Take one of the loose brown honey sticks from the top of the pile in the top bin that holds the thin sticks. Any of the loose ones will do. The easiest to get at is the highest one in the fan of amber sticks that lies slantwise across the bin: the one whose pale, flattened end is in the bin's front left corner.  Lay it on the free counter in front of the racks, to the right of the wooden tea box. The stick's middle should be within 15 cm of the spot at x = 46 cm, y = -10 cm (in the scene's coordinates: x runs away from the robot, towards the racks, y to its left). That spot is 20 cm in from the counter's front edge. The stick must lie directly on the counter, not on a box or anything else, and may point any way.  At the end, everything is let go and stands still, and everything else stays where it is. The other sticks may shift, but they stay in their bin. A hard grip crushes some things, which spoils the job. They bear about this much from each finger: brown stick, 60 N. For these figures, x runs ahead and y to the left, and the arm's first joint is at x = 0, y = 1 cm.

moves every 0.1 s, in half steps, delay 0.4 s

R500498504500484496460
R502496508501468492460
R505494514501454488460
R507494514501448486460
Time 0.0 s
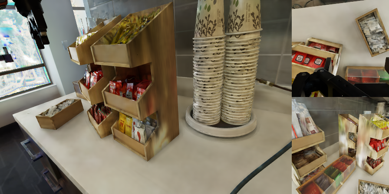C523 R406505399508599486430516570089e360440295

R509494509499446484460
R508492507499446482460
R510492505497444482469
R510490503497444480478
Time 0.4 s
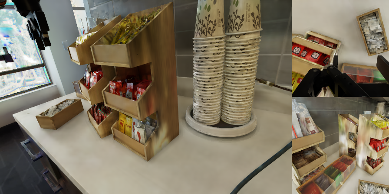C523 R406505400511599488424516562067e361440295

R512490503495444480488
R514490505495444480500
R514490505493444480500
R516490507493446478500
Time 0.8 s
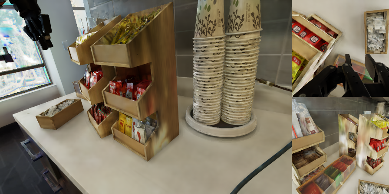C523 R406504404521597492410523537026e360440293

R518490507491446479500
R518490507489446479500
R518488507487446479500
R521488509487448477500
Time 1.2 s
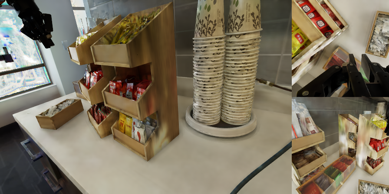C523 R408502406531595496406531511018e359440292

R523488509485448477500
R523488509485448477500
R525488510483448477500
R525486510483448477500
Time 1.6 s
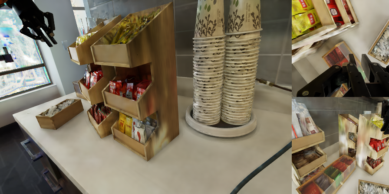C523 R410501409540592500409540485018e359440291

R527486512481450477500
R529486512479450477500
R533486514477452477500
R535488516477452477500
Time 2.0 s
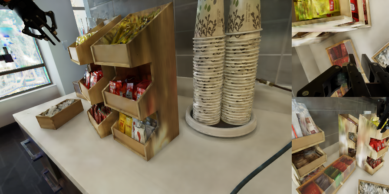C523 R412500411548588503419546463018e359440291

R537488520477452477500
R538490524474454476500
R540490526472454476500
R542490527472456476500
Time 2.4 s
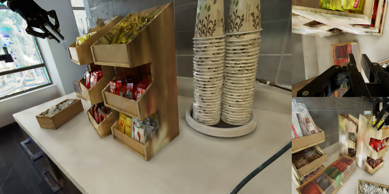C523 R416498414557582507438548438018e359440290

R546490529471456478500
R548490529471456478500
R552488531469458478500
R554486533468458476500
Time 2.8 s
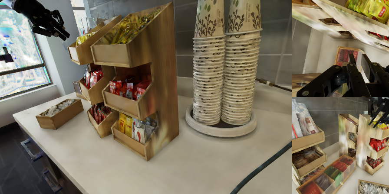C523 R422496417565575510460545421018e360440291

R560484534466460476500
R564482538466460476500
R569480540467462478500
R569480540469466480500
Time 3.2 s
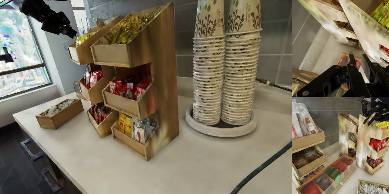C523 R428495421571569513482536408018e362440294

R560482536473474484500
R554482533479478487500
R546484529483482489500
R540484526485486491500
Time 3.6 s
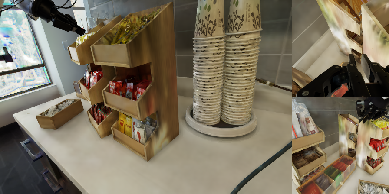C523 R437494424576563516504520402018e364440297

R535484522490488493500
R531486522492490493500
R529486520492490493500
R529486518492490495500
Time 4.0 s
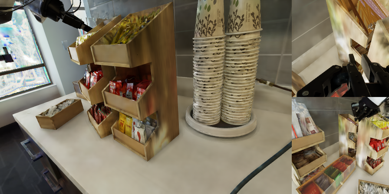C523 R443493428578560517514509401018e367440300

R529486518492490495500
R525486516494492494500
R521488515496494496500
R515490513
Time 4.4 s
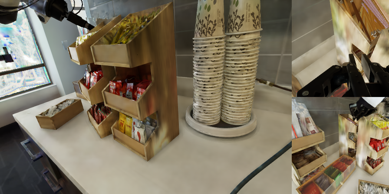C523 R447492429579559517519503402018e368440302

R513490511
R511490509
R511490509
R510492507
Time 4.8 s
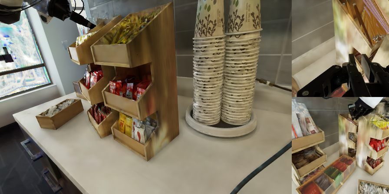C523 R449492430580558517521500402018e369440303

R508496505
R504498504
hold
hold
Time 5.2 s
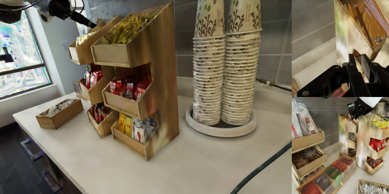C523 R449491431580558518522500402018e369440303

hold
hold
R522486503502496496500
R545474507503492490500
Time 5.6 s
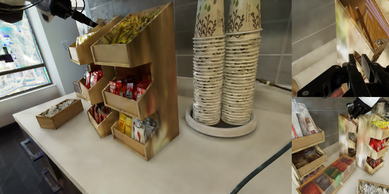C523 R450490432580558518523499403018e370440304

R568468506501490490500
R582468503501488490500
R588480497498486498500
R588490493496486502500
R581506485495484510500
R571520480495484518500
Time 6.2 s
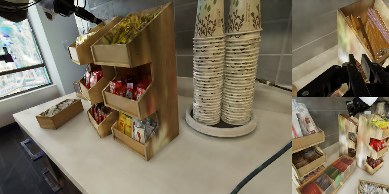C523 R457487433581554522527499404018e371440304

R559532476494486524500
R546536473494486526500
R527530482495490522500
R517530485495492520500
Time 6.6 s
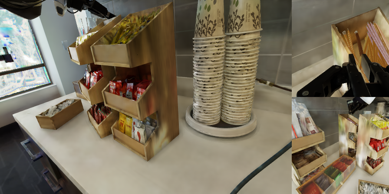C523 R470485431579555527534498406018e373440304

R509532487497492520500
R507532488497492520500
R507526490499494516500
R503524490499496514500
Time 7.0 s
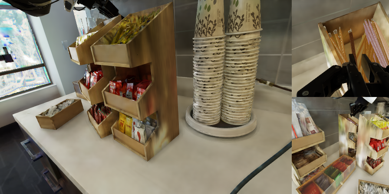C523 R479489426571564530540498408018e376440304

R500522492499496514500
R498522492499496514500
R497522490499496514500
R499522490499496514500
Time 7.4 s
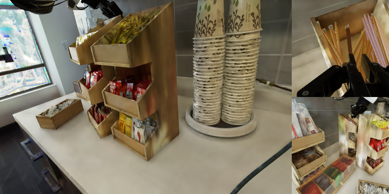C523 R482492424565569531543499410018e377440304

R498522492499498512500
R496518496499498510500
R492514500500500508500
R488512501500500506500
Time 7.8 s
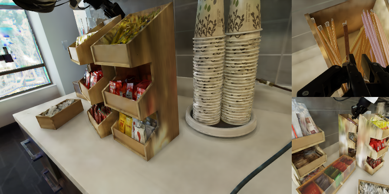C523 R483494423561572531545500411018e378440304

R488508503500500506500
R488508501500500506500
R488508501500500506500
R490508501
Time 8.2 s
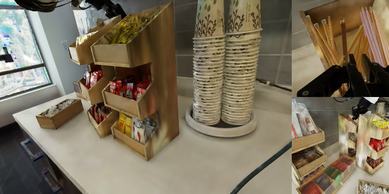C523 R484496422560574531546501411018e378441305

R492506500
R494506498
R498504496
R498504494
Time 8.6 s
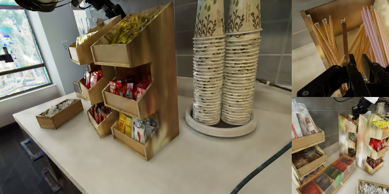C523 R483496422559574532546501411018e378441305

R500502494
R498500496
hold
hold
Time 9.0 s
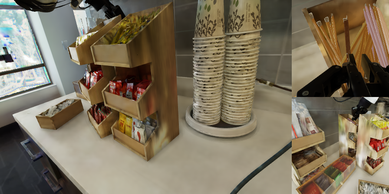C523 R483497422558575532546502411018e378441305

hold
hold
hold
hold
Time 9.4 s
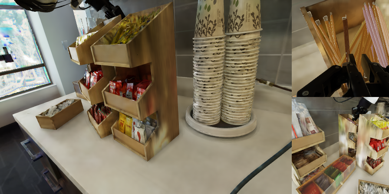C523 R482497422558576531546502411018e378441305

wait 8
R498508498498500502500
R496514498496500504500
R494514498496500504500
R494516500494500504500
R494518500494500506500
R496516502494500504500
R498516504496500504500
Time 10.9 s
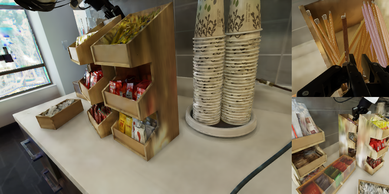C523 R482497421557576530545501411018e378441305

R500516506494500504500
R500518506494500504500
R502518508494500504500
R505516510496500504500
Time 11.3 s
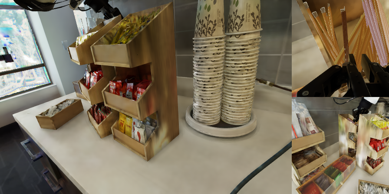C523 R481499420555579528545500411018e378441305

R507516512496500504500
R507512514
R509508513
R509508513
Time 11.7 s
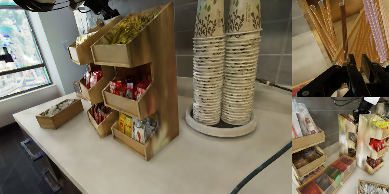C523 R480501419554580526545499411018e378441305

R507506514
R507506514
R507506514
R507506514
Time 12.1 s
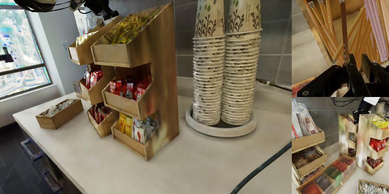C523 R480502419553581525545498411018e378441305

R507502510
R504498506
R504496502
R502496500
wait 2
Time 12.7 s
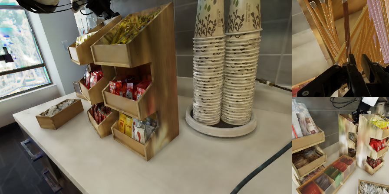C523 R480504421552582524545498411018e379441307

hold
hold
hold
hold
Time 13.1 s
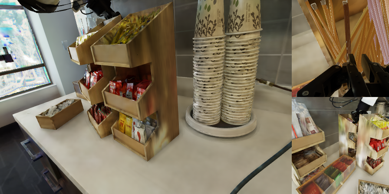C523 R481503421552582525545498411018e380441307

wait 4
R498500498500500500482
R498500498500500500482
R498500498500500500485
R498502498500500500493
R496502500500500500493
R496502500500500500494
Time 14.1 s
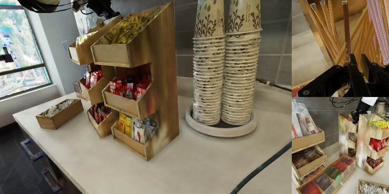C523 R481503421552582524545498411016e380441307

R496502500
R496502500
R496502500
R496502500
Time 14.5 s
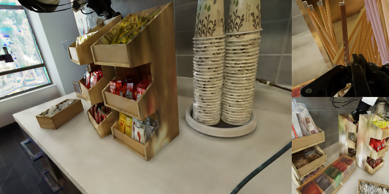C523 R481503421552582524545498411007e379441307

R496502500
R496502500
R496502500
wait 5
R494496498
R492492499500504498494
R490488497500506496494
R488482497500508494494
R490476497501508492494
R492470497501510490494
R492464497503510490494
R490462495505512488494
R494456492505514486500
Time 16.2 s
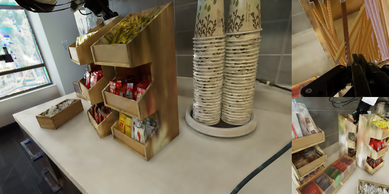C523 R479502421554581523543496410007e379441307

R497454486507516484500
R501448484509516479500
R501442484513516477496
R501434482516516473496
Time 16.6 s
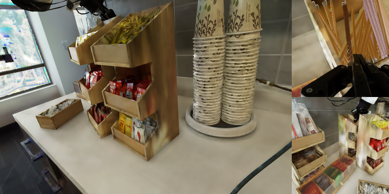C523 R476499421558579522541495409004e377441305

R501428482518514471496
R505442484515512477496
R509462485511508487496
R515478489508506494496
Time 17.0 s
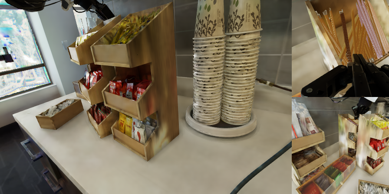C523 R474493421566572521535495406004e374440303

R519484491506504496496
R522486493506504496496
R522486493506504496496
R518486495506502496496
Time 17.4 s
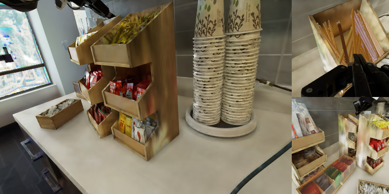C523 R472487420573565521531496405004e372440300

R512488499
R506492504
R502498504
hold
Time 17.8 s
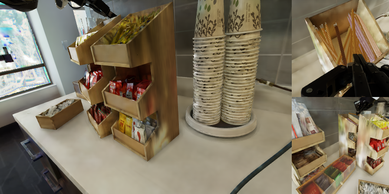C523 R473486419574564521529497405004e371440300

hold
hold
hold
R487500515500500498496
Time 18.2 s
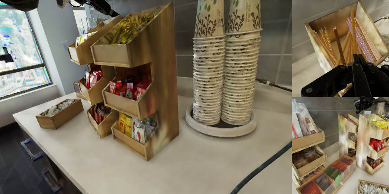C523 R475485419575562522529498404005e371440299

R474498530502502496496
R453496545503502492496
R437496556503504490496
R423498551503506490496
R414496539503508490496
R435496524501508492496
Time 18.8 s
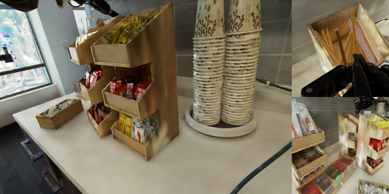C523 R473484421576561523529499404005e371440300

R432496502500510494496
R429496482500512494496
R428494470500512494496
R421492453498512496496
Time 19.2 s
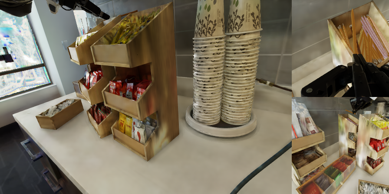C523 R463484428579556525530500404005e370440301

R420492435498512496496
R421492425498512498496
R423494415498514502496
R424496407498516506496
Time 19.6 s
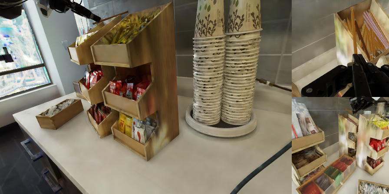C523 R452484429581553523527501404005e367440299

R424494403499516508496
R443496423498512506496
R447496421499514508496
R449498415497516510496
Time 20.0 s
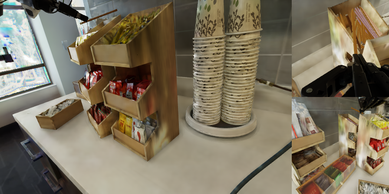C523 R442482422583552520523501403005e362440292

R444498405497518512496
R453498423497512510496
R453494419497512510496
R454494411495514512496
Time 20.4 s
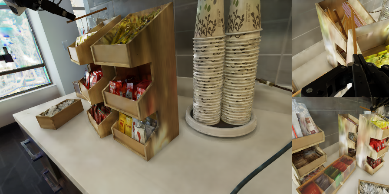C523 R434481412583554516517502402004e357441283

R450492401495516514496
R457494421493512512496
R457496417493512512496
R458502410493512514496
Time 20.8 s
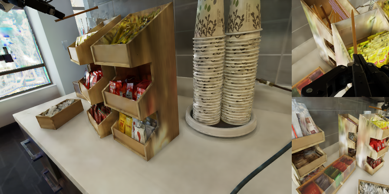C523 R430480403582556511511503401004e354443277

R456506401491514517496
R461506420491510515496
R465518418493510514496
R467532416493510516496
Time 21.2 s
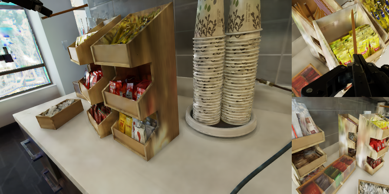C523 R425478390580560504502505400004e351446269

R468544406493512518496
R473536426493508514496
R480550435495506514496
R484566443495506514496
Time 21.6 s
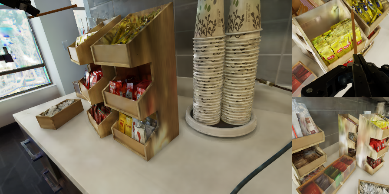C523 R421479380577563499495504400004e349449263

R488584443495506516496
R489568455497506512496
R492572464499504512496
R494578474503502512496
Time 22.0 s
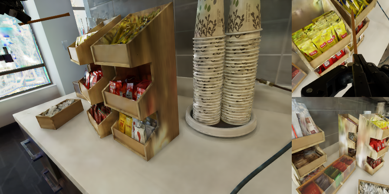C523 R420484370574567494489503401004e347452257

R497590478503502512496
R495574484503500510496
R495576486503500510496
R495580488503498510496
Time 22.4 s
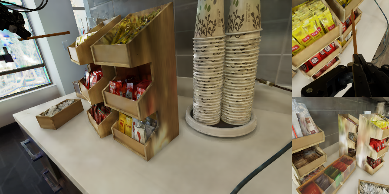C523 R420495362571570489485500401004e346455253

R499588488503500510496
R497570490502498508496
R500572492502498508496
R502574494502498506496
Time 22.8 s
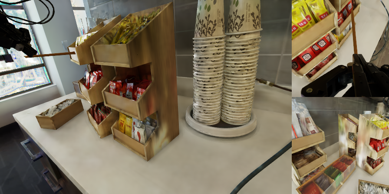C523 R422507360569572488483499401004e346456252

R504584494502498506496
R504564496
R506568498
R508572500
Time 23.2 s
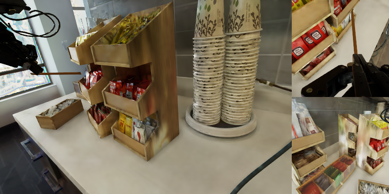C523 R423519358566574488483499402004e347456251

R510584501500498504496
R508564501e522478525
R510568501e522472533
R512572505
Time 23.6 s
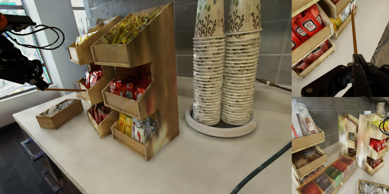C523 R423530357565575489483500401004e347456251

R510584505498500506496
R510594503
R514596503
R514588503
